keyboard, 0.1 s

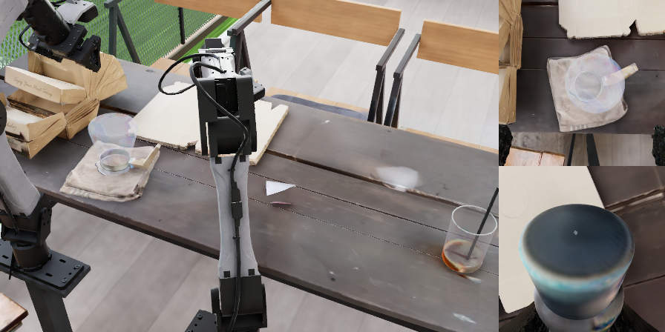R -31 772 1129, 22 89 39, 72 12 -68, 40. L -351 564 1066, 20 88 43, 90 1 -43, 94. Camera 877, 0 62 79, 100 0 0

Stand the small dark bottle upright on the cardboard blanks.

R> a2 f3 w10 i2 q2 l3 x40
